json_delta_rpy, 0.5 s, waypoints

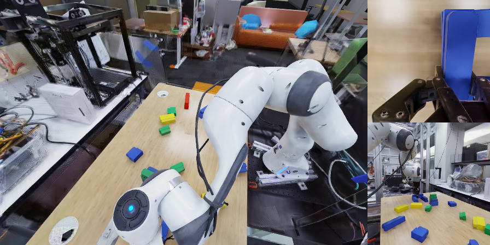R 550 433 35, 0 0 -100, -15 -99 0, 32. Camera 452 489 696, 10 -69 -72, -98 -18 4

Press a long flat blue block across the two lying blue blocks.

{"arm": {"position": {"x": 2.1, "y": 2.9, "z": -7.1}, "rotation": {"roll": 0.3, "pitch": 0.0, "yaw": -0.5}, "grip": 0.67}}
